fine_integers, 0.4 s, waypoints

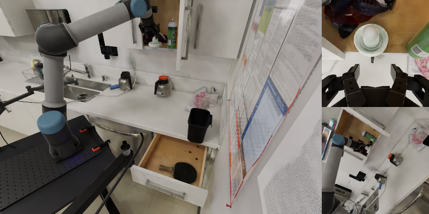R 724 63 576, 44 26 -86, 48 -88 -1, 58. Camera 15 -805 770, 55 60 -57, 74 -67 0
72358,6256,57602,-28045,-7161,-7709,5764

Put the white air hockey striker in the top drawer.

75543,8689,61227,-27687,-8018,-7977,5761
